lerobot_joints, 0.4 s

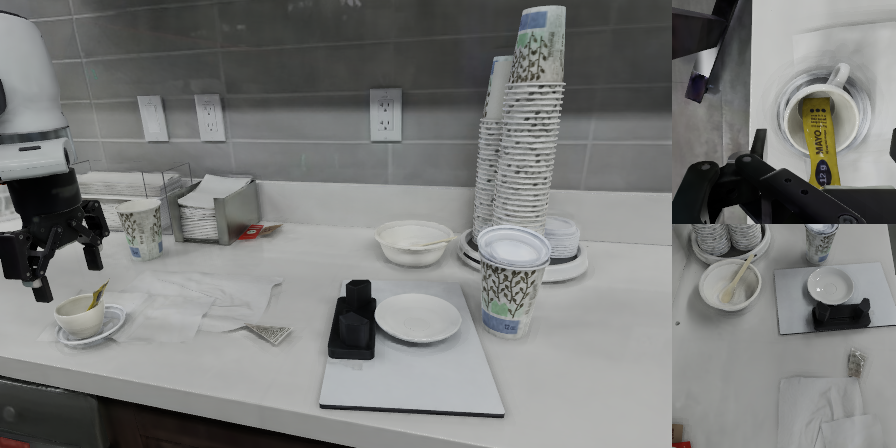R joints -8 -29 18 -167 13 139 63, 326 44 86, 1 0 -100, 90 44 1, 88. Camera 138 -580 353, 74 58 -34, 60 -80 -4
{"j1.pos": -8.2, "j2.pos": -28.9, "j3.pos": 18.5, "j4.pos": -166.7, "j5.pos": 13.2, "j6.pos": 139.4, "j7.pos": 63.5, "grip.pos": 100}

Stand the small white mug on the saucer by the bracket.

{"j1.pos": -8.9, "j2.pos": -21.9, "j3.pos": 19.6, "j4.pos": -167.4, "j5.pos": 13.1, "j6.pos": 146.6, "j7.pos": 63.8, "grip.pos": 100}
